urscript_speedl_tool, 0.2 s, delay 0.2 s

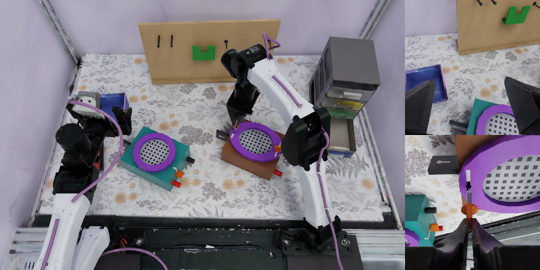R 93 816 513, -1 100 -1, 89 0 -45, 5. L -259 687 481, 18 5 98, 98 -6 -18, 88. Camera 972, -1 87 50, 100 2 0

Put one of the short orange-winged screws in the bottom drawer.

speedl(in_tool([0.001, 0.000, 0.011, -0.04, -0.01, 0.04]), a=5) # right
rq_move(255) # right
speedl(in_tool([0.000, 0.000, 0.000, 0.00, 0.00, 0.00]), a=5) # left
rq_move(0) # left
